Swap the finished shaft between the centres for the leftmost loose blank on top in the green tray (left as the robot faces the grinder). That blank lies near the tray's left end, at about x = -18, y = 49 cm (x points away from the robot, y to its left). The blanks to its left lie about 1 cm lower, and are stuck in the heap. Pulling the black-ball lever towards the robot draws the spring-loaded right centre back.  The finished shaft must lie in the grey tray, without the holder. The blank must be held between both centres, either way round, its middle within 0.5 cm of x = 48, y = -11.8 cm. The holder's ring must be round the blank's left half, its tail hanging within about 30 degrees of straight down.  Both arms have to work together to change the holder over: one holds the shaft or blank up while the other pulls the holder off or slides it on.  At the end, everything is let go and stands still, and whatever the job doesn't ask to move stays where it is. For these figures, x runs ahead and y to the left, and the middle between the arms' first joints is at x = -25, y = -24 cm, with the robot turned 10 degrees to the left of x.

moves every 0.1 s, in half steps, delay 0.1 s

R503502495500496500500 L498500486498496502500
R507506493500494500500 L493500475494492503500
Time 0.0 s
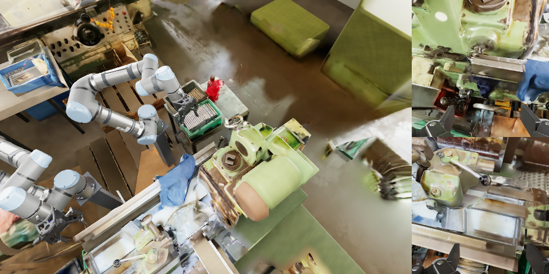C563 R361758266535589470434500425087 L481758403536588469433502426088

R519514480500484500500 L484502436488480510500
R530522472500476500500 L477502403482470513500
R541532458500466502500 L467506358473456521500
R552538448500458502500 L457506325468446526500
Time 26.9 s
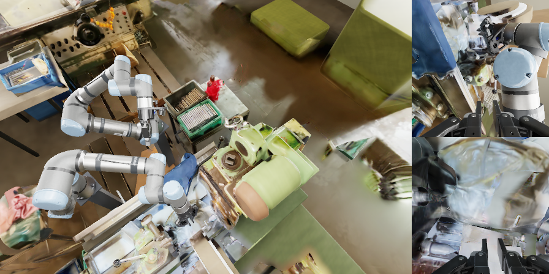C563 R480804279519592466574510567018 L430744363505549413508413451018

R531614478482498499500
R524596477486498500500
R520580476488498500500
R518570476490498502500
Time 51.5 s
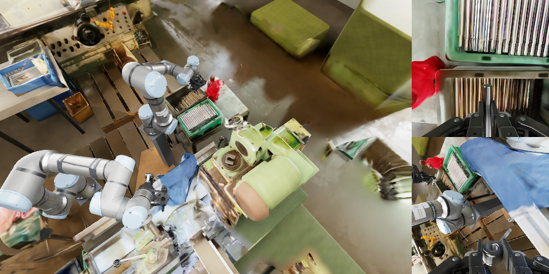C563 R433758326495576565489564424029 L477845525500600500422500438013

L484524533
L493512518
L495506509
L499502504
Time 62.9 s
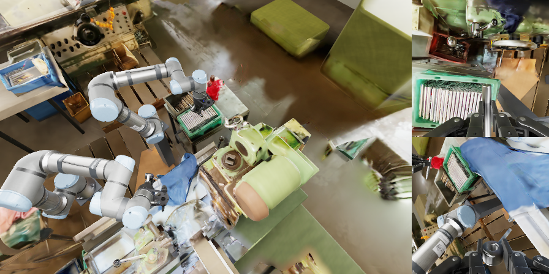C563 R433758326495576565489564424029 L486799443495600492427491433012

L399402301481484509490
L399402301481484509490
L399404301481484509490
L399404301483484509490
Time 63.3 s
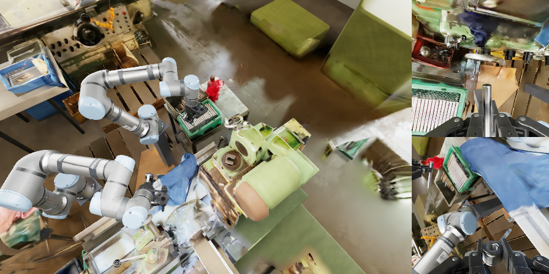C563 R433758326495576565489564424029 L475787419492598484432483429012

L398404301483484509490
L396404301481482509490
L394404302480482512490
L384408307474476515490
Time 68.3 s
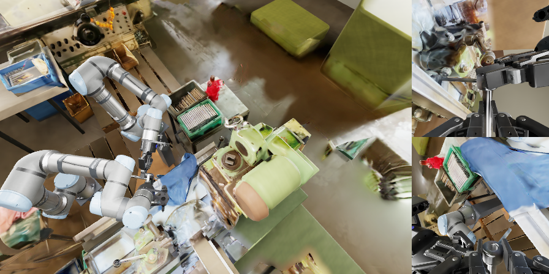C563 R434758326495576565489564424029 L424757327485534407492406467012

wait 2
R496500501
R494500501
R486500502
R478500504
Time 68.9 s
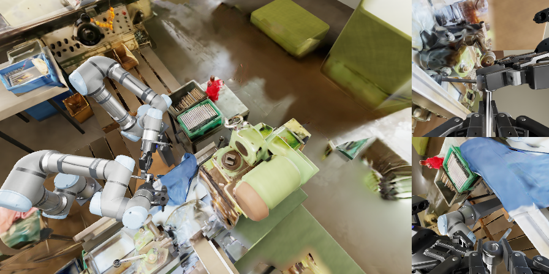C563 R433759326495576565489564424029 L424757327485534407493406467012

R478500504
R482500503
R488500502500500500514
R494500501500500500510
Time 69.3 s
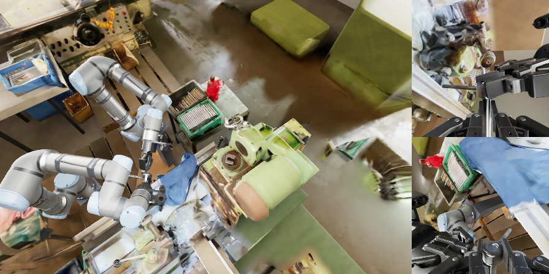C563 R431759327495576565489565424029 L424757327485534407493406467012

R497492494500500500510
R500484488500500500510
R505462469500500500505
R510442452
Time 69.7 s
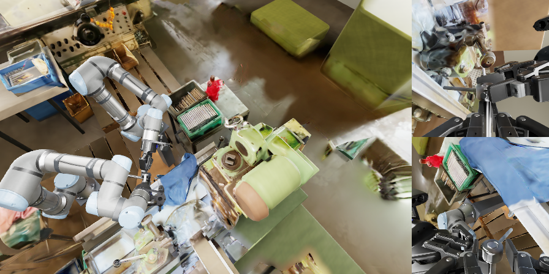C563 R430757326495576565488564424039 L425757327485534407493406467012

R511412423
R509388403
R507386401
R504392406
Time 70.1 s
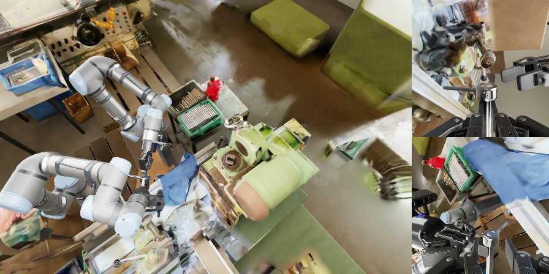C563 R431748318495576565488564424039 L425757327485534407493406467012

R502424433
R501452457
R500474478
R502488489
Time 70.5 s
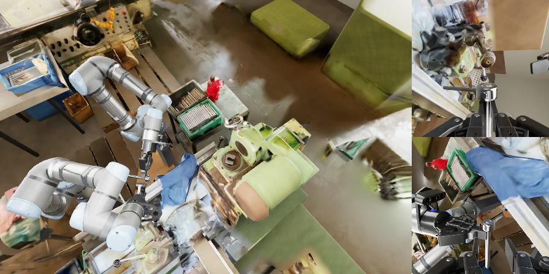C563 R432738309495576565488564424039 L424757327485534407493406467012

R501496496
R502498498
hold
hold
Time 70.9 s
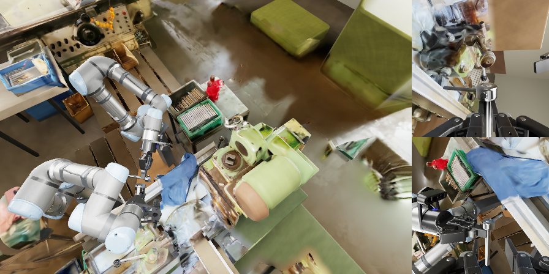C563 R432737308495576565488565424039 L424757327485534407493406467012

hold
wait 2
R494504489498500498500
R486506478495500495500
R466514445488500490516
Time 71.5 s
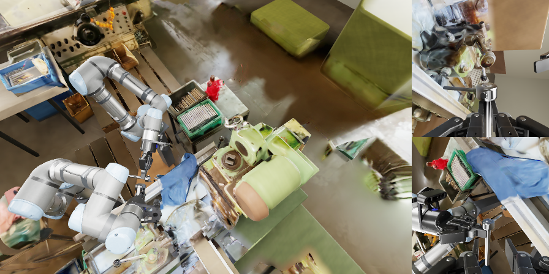C563 R432737308495576565489564424039 L424757327485534407493406467012

R444518416481498483516
R420528380473498476516
R403534353466498471515
R389538333464496468500 L506500497502498500490
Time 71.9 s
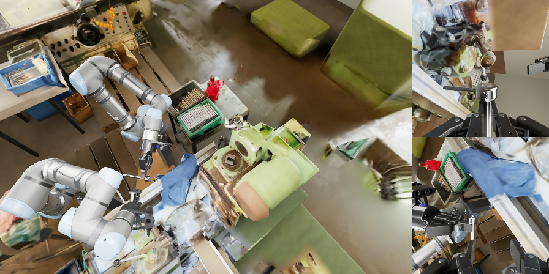C563 R426739299499580560493560420054 L424757327485534407493406467012

R381542320460496467500 L511502494504496499490
R380552318459496465500 L529504483509488503490
R382562318457496465500 L548506471513480504490
R394584326455496463500 L574510456519470505490
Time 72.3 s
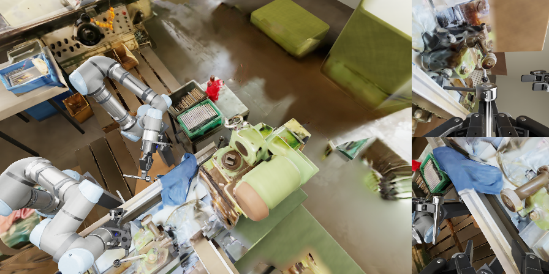C563 R413744278510588547502547412055 L426758327486536408494407465012

R403604332453496462500 L594512445526462508490
R413628341450496460500 L610514436530456507490
R420644348450496458500 L618516432532454509490
R430654360450496458500 L624516429532452509490
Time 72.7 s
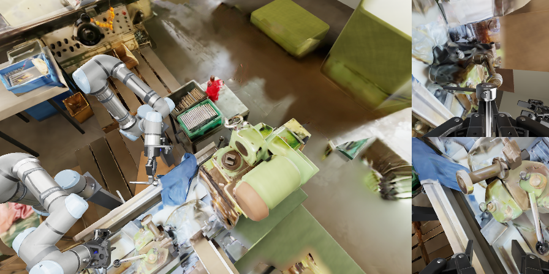C563 R401756257524593529509528404055 L436759321498544410502410456012

R440658368452496460500 L625518429534450508490
R464654399462496468500 L625518427534450510490
R487648425471498477500 L625518427534450510490
R510638455481498485500 L623528427534452508490
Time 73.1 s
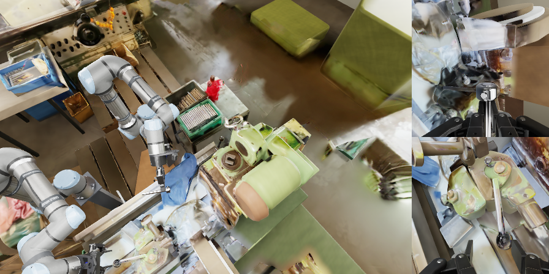C563 R395775241539591512514507401055 L451762312514557419516418445012

R528628477488498492500 L621536426534456506490
R528598499493502495500 L616560422535462500490
R521566515498506498500 L610580422534470498490
R515538548500526500500 L605602418535476494490
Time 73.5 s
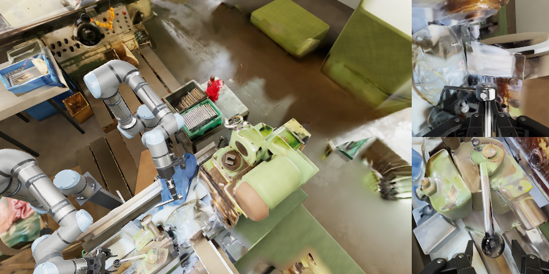C563 R397790237543590507514500401055 L465766303526568431529427438012

R509520576500546500500 L601620417535482492490
R511508598500564500500 L593628416531488490490
R516504613500578500500 L587632419527492491490
R525502617500584498500 L577628421519494493490
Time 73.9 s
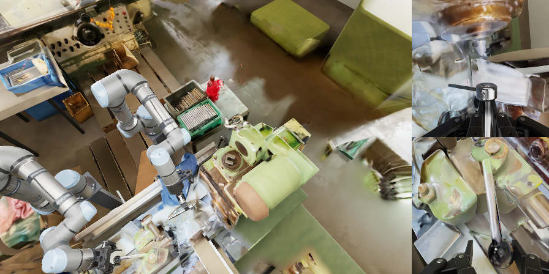C563 R398793244543590499498500400055 L477779294533576444532435431012

R535500618500590498500 L572624424513496496490
R534500600500576498500 L563616430508498497490
R533498582500564498500 L557608435
R524498555500542498500 L547590447
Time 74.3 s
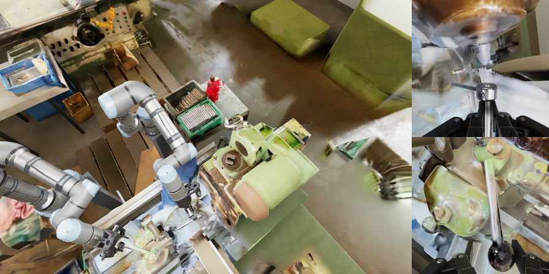C563 R402794257540590484464500407055 L486794285536579450532439427012

R514498534500526498500 L539572458
R508500521500514498500 L529552470
R502500512502506498500 L523536480
R501500508 L516522487
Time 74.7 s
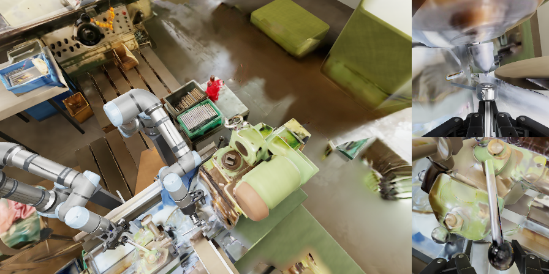C563 R404793262538590479451500413055 L491803279536579450532440427012

R501500506 L511512492
R501500506 L508506497
R501500504 L506504497
R501500504 L504502499
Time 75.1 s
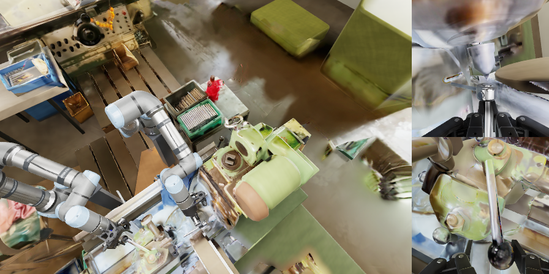C563 R404793263538590479451500413055 L492806278536579451532440427012

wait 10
L500498502
L503496504
L505498505500498502490
L507498505
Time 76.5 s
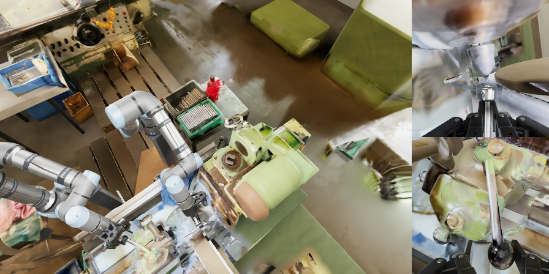C563 R404793263538590479451500413055 L493806278537579450532439427012

L509498503495490507490
L508496501492484510490
R492500491500490500500 L509492496488476514490
R486500478500478500500 L509490494487472517490
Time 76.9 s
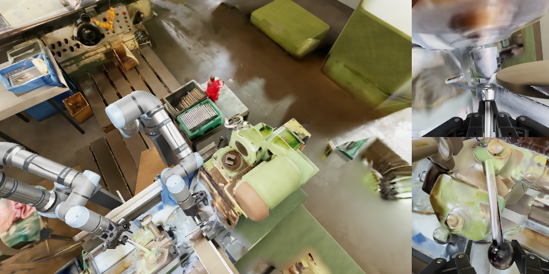C563 R404793263538590479451500413055 L493806278536579451536439429012

R475502452500458500500 L509492494488476514490
R467500431500440500500 L506496497492482512490
R468500424500436500524 L506500497495490507490
R472500424500438500524 L504502497499494504490
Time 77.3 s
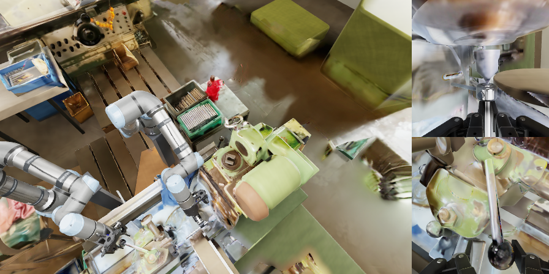C563 R402794258540590484464500407055 L494804278536579450546438436012

R479500437500448498524 L504502499
R485500448502458498523 L504502499
R491498461502468498509 L504502499
R493498471502476500500
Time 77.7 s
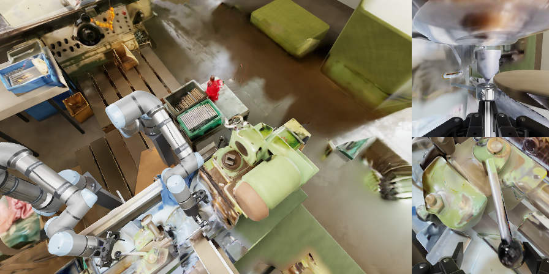C563 R399794249543590494486500401079 L494804278536579451548439437012

R496498480500484500500
R498498488500490500500
R499498494
hold
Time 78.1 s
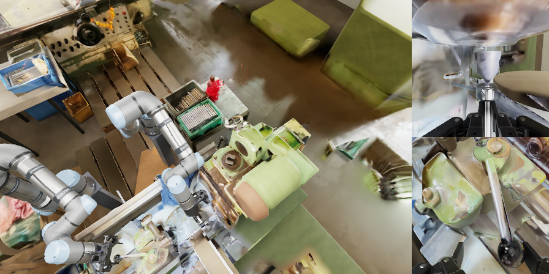C563 R398794246543590497494500400079 L494804278536579451548439437012

hold
hold
hold
hold
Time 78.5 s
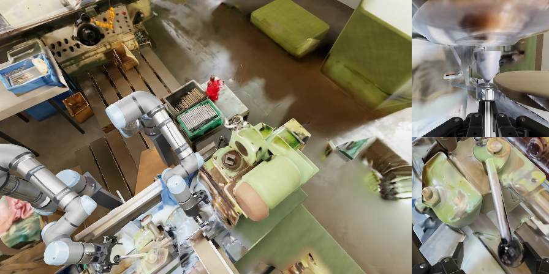C563 R398794246543590498495500400079 L494804278536579451548439437012

L498500500500500500514
L500500500500500500509
R501500492500494500500 L498500502500500500509
R499500482500486500500 L496498503500500500509
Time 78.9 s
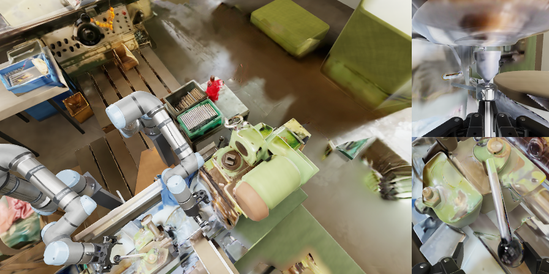C563 R398794246544590498495500400079 L494804278536579451548439437019

R498498468500476500500 L490482512
R496496456500468500500 L483466521
R488476455500470500500 L467438534
R478456457500474500500 L455416547
